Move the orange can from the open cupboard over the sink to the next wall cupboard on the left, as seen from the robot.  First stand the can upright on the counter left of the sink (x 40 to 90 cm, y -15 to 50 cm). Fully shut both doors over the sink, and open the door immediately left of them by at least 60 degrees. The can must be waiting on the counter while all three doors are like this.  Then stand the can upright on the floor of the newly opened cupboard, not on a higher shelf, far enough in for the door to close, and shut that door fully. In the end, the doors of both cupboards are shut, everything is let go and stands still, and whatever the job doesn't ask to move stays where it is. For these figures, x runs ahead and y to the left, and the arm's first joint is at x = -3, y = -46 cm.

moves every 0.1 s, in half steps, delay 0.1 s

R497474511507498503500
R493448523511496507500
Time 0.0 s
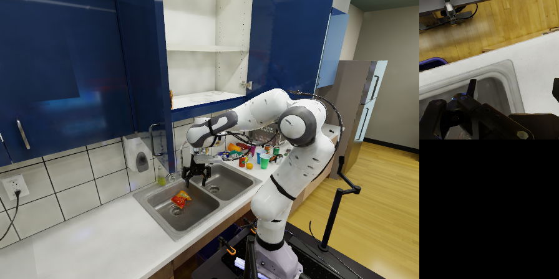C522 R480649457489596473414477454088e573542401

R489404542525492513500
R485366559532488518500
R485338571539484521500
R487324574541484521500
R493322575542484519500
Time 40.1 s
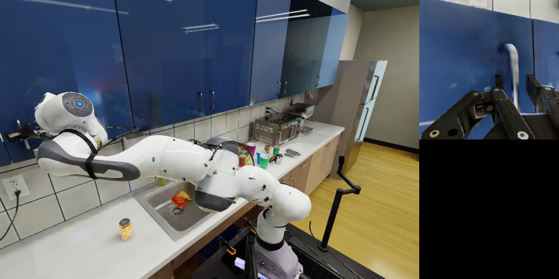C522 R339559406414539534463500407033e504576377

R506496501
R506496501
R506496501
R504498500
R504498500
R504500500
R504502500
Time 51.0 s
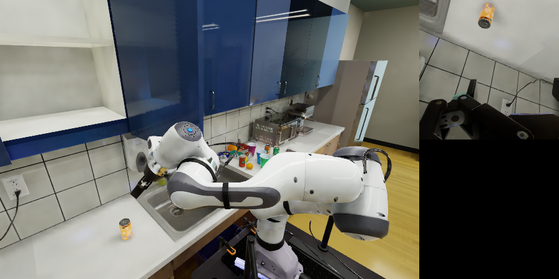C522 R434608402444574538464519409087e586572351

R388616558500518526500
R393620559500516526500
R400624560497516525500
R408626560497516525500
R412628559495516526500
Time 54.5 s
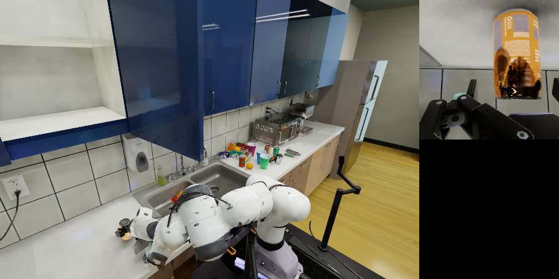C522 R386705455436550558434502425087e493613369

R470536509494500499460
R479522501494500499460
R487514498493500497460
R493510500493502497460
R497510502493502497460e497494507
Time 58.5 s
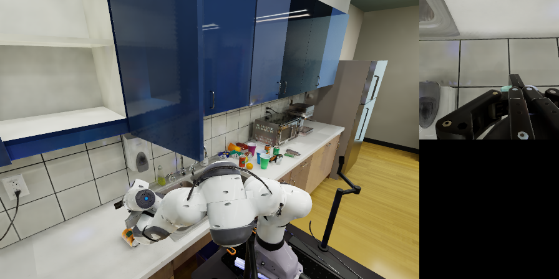C522 R391665454445555563425501433000e510587360

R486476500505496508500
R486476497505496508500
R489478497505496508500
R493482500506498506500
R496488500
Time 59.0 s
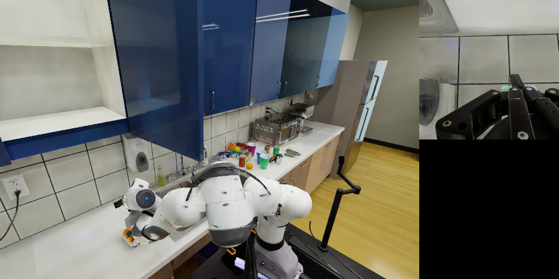C522 R390664455443553563426500433000e509588360

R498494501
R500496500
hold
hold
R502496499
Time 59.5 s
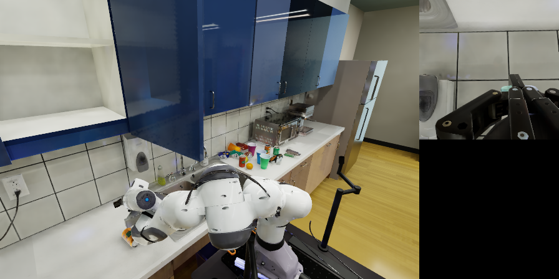C522 R389663455442551564426500432000e509589359

R502496499
R503496501
R503496501
R504500502
R504502502
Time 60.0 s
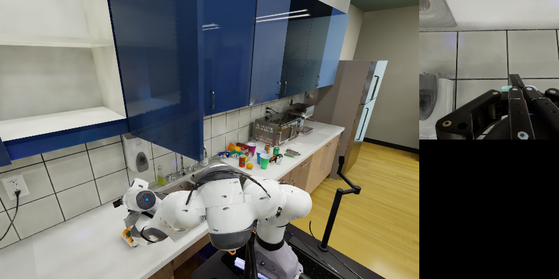C522 R389662455442550564426500432000e509589359

R504504502
R504504502
R504508500504494491540
R505512497508488483540
R506520494515480472540
R507526489520472464540
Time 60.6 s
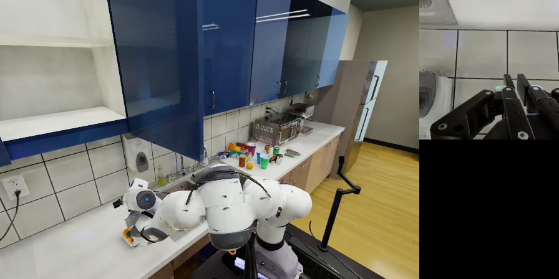C522 R389662455442551564428506430016e509589359

R508532486524466455540
R508534486524462452540
R508532486523462450540
R507532484522464451540
R507528484514470458530
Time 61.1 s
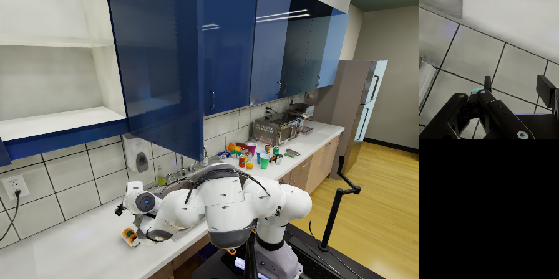C522 R390667453444554563449537423061e509589360

R506524482509474466522
R505518485504482476513
R504512488498488485500
R504510491495492492500
R504510491493494493500
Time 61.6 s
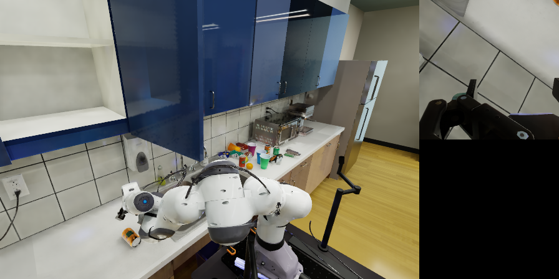C522 R391669452445556562464551422088e509587361

R504510491492496495500
R504510491492496495500
R502506492493498497500
R500502493494498499500
R500498496
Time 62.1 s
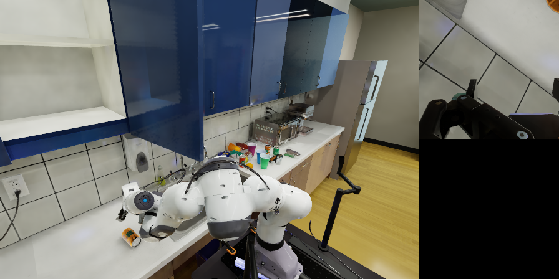C522 R391671452446559560467551421088e508585363

hold
hold
hold
hold
hold
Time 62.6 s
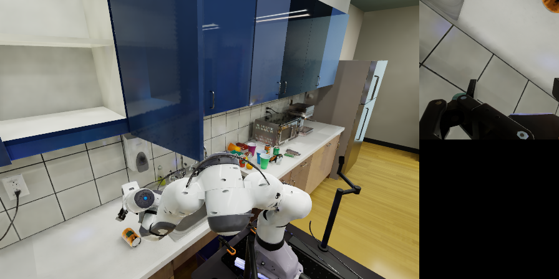C522 R391670451446560558467549419088e509582364

Re498506497
R499500503503498498500e498506497
R499502503506496494500e498506497
R500504500508492490500e498506497
R500508500510490486500e498506497
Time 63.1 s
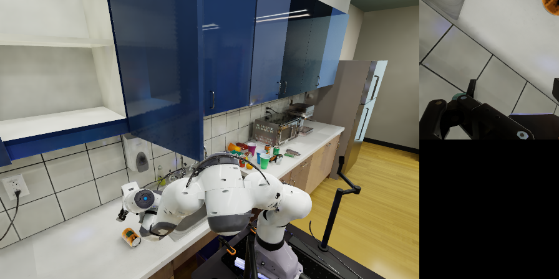C522 R391671451446560558469550419088e509582364

R501510497513488483500e500508496
R502514496515486479500e500508496
R502516496517482475500e500508496
R503518493520478471500e500508496
R502518492520474468500e500508496
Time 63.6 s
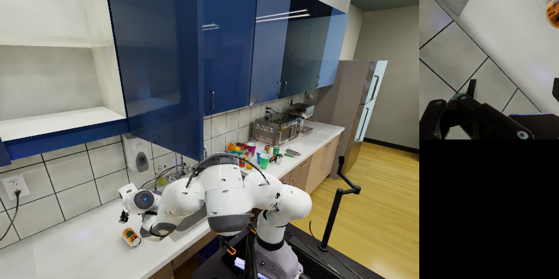C522 R392673450447562558485561422088e509582364

R502520492523472465500e500508496
R501520490522470463500e498508497
R500522488523470462500e498506497
R498522485524466459500e498506497
R497522483526464458500e498506497
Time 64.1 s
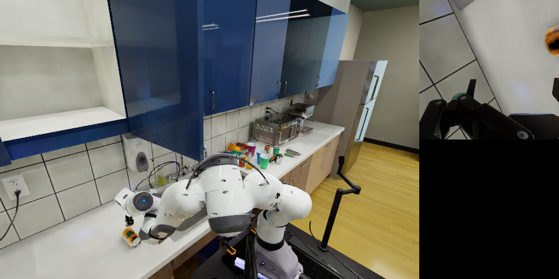C522 R394677449450565558515572432088e509583364

R498522482526462455500e498506497
R498522482526460455500e498506497
R498524482525456454500e498506497
R500524481526456451500e498506497
R499526479524454452500e498506497
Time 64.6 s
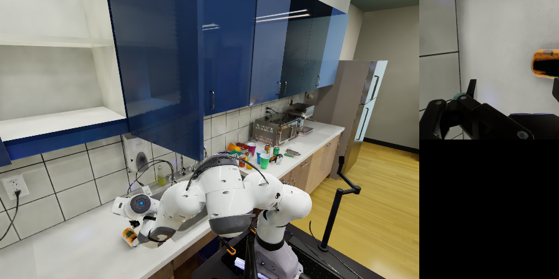C522 R395681446454568557552572455088e509583363

R499524479524454452500e499506498
R501526478523454453500e497506499
R501526478521454454500e497506499
R500526477521452454500e497504499
R500526477519452455500e497504499
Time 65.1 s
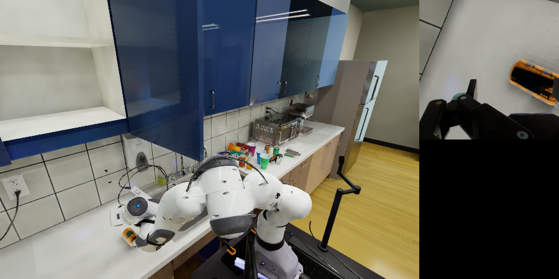C522 R397686443459572556582556488088e509584363

R501526476518452453500e497504499
R501526476516452454500e497504499
R501524476516454457500e497504499
R501524476514454458500e497504499
R501524476513456461500e498504501
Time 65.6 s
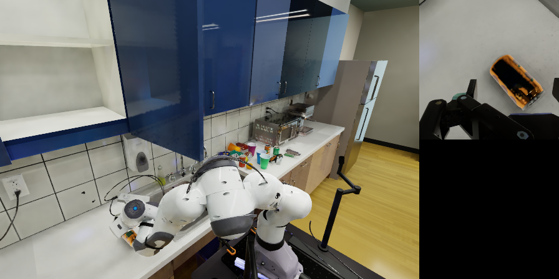C522 R399691440463576554593528524088e509584363

R501522476512456462500e497502502
R501522476508458464500e497502502
R500520477508460467500e497502502
R500520477506464468500e497502502
R500518477505466471500e497502502
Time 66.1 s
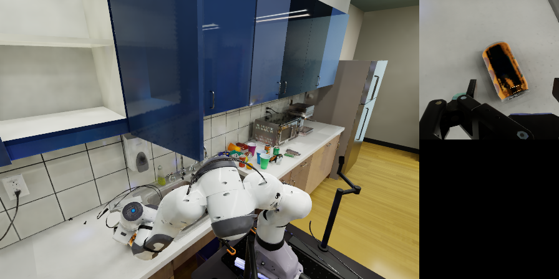C522 R401694436467579552585501552088e509584362

R499518479505468474500e497502502
R499516479502472477500e497502502
R498516482502476480500e497502502
R498514482500480481500e497500502
R498512485498484485500e496500505
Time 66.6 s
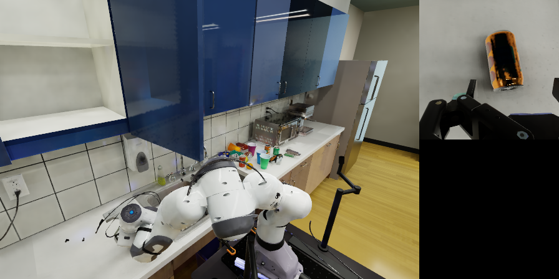C522 R402697434470581550571484569088e509584362

R496508486498490489500e496500505
R495506489496494493500e496500505
R494506490495498496500e498500504
R495504492494500499500
R495504492494502499500
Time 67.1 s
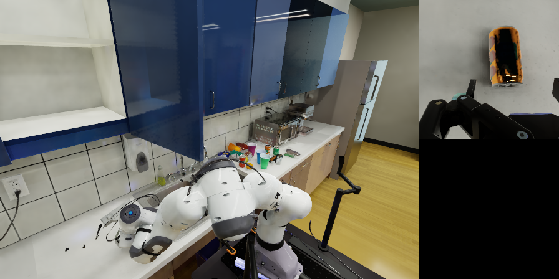C522 R402698433471582549564479574088e509584362

R495504492493504500500
R496502493494504499500
R495502496
hold
hold
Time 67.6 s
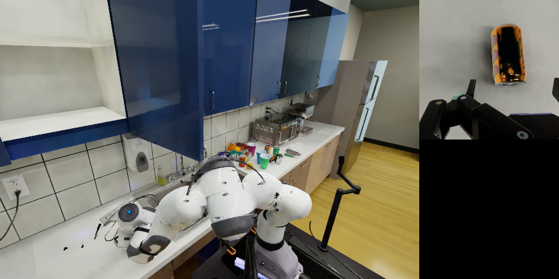C522 R402698432472583548565480573088e509585363

hold
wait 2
R498526515500498500500
R496552531
R484582550501496502500
R473598566502496503500e426554563
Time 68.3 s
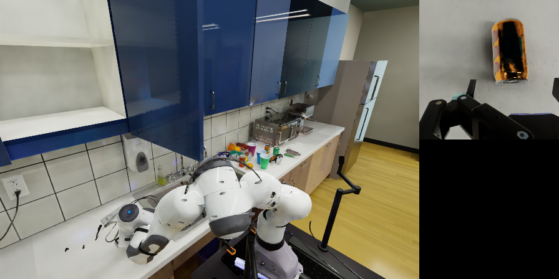C522 R402703433473585546565481574088e506586365

R468594567505496504500e426560560
R467584561508496505500
R470562542508498505500
R473546524508498505500
R477538512508498505500e477536516
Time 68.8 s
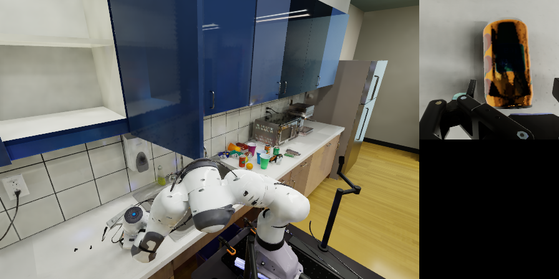C522 R399717443473585545564482575088e496592375

R479534511508498505500e479530515
R486528511505500504460
R489520512505500504460
R492516510505500504460
R493514504505500504460
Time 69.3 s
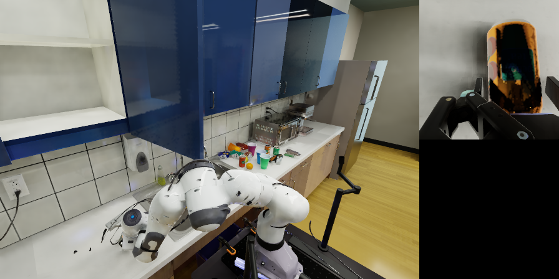C522 R397720445472585545564481575070e493594378

R495514503505498504460
R496514505505498504460
R498514504505500504460
R500516504504502502460
R504516502
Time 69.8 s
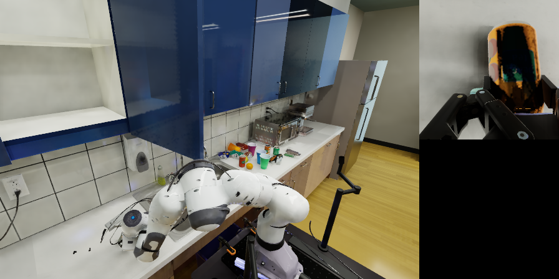C522 R396720445470584546563482575058e493595378

R505516504
R505516504
R507516503
R510494496
R514472492
R524434474
R535398457
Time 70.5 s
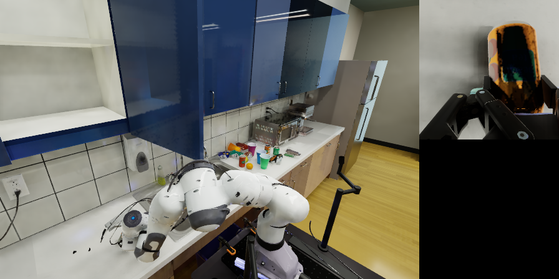C522 R396719444470583546564482575058e494594377

R548372444
R562358433
R566374440495504496490
R568396451492504495490
R559432473492504495490
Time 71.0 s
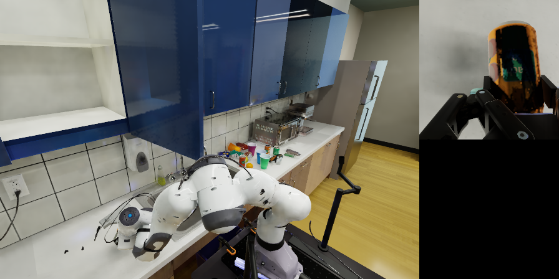C522 R397703436468581549563480575058e503586369

R549458491494504494490
R539474502495504496490
R532480506497504495490
R527480502498504497490
R523478500
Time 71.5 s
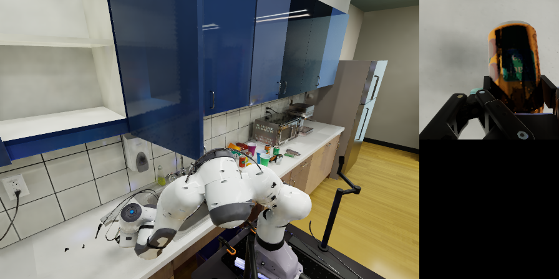C522 R402698432469582548563480575058e508580367

R520478497e518470510
R516484495
R511490495
R506496499
hold
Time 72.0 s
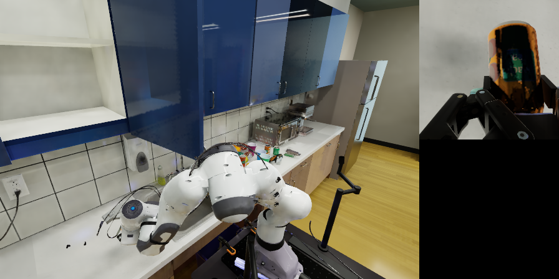C522 R405695432471583547564481574058e510576368

R497504502
R494504501
R494504501
R494504501
R494504501
R494504501
R494504501
R494504501
R494502501
R493502500
R493500500
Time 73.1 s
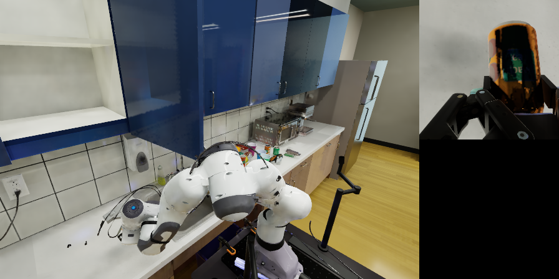C522 R405695432471583547564480574058e511575369

R494500499
R496500500
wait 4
Re499496506
R499498503497504502490e500496504
R500496504496508505490e500496504
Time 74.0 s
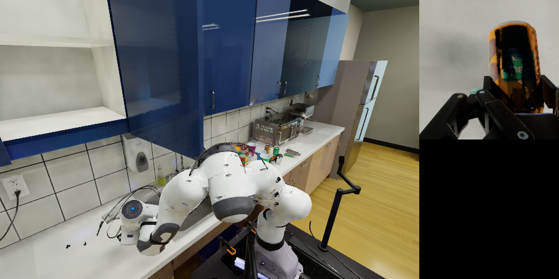C522 R405695432471583548564480574058e510576368

R499492506495514508490e501498502
R498488508494518513490e503498498
R497484511493524516490e504498495
R498478515493528519490e507500493
R497474518493534523490e508500490
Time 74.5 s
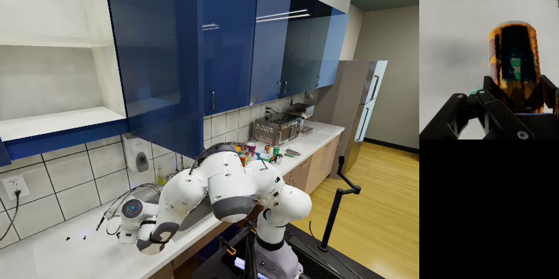C522 R404694434471583548572487568058e510576369

R498470520491540527490e509502485
R498468520490544530490e512504481
R498464520490546532490e514506477
R500464519489550535490e516508473
R501462521488552538490e517510471
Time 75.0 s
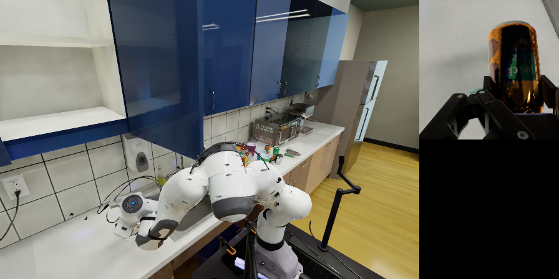C522 R403689438469581550588505547058e511576368

R502460522488556541490e518510468
R503456524487558543490e518512468
R504452526485560544490e519510467
R506450525485562547490e522510467
R506446525484564550490e522510467
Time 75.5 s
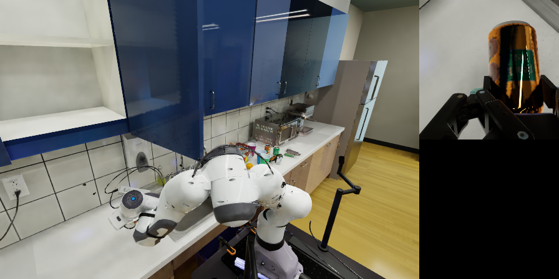C522 R401682442467578554594532512058e512577365

R508446524482564551490e524510466
R509444522481564552490e524510466
R510442520480564555490e526510465
R510438520478566556490e526510465
R511436517479564558490e528510466
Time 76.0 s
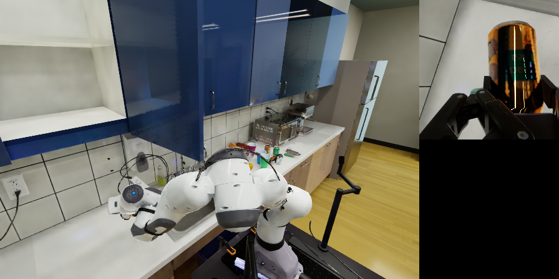C522 R399672446463573558574560471058e515578362

R511434517478564559490e528510466
R511434517476562560490e528510466
R511432514476562560490e528512466
R511432514474560561490e528512466
R512430511474558561490e530512465
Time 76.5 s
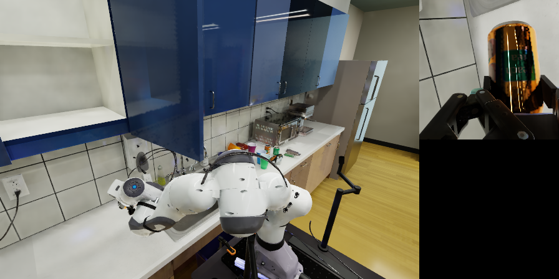C522 R397661449459568561530573438058e518578359

R514432510474556561490e531512467
R514432508475554558490e531512467
R516432507475552558490e529512468
R515432505474550556490e530512469
R517434504474546556490e530512469
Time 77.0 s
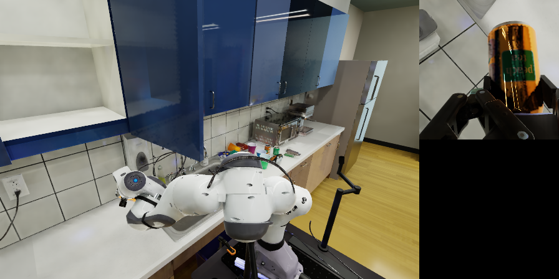C522 R396649450455563564479562424058e521579356

R517436504474544554490e529512470
R518438503475542551490e530512472
R518440503476538548490e528512473
R519444500477536547490e528512473
R519446500480532543490e526512474
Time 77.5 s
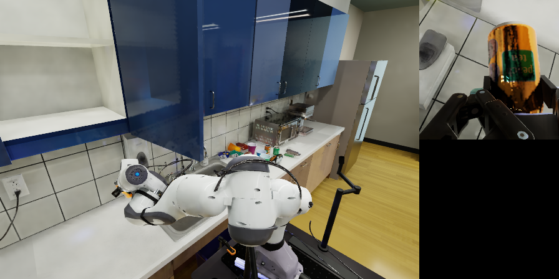C522 R396638450451558565443535426058e524579353

R519452500481530538490e526512477
R519454500482526535490e524512478
R520458502484524531490e522510479
R522464501486520527490e521510480
R522470501489518521490e522510482
